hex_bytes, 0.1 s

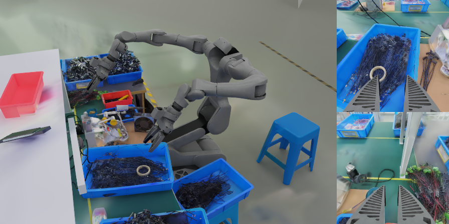R -501 943 1630, -60 76 -24, -37 0 93, 34. L -101 990 1147, -58 77 -26, -39 2 92, 69. Camera 1111, 0 56 83, 100 0 0

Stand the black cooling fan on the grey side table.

80F84D7DF80480A7FEB887C58377E07EF7EA81A6EF
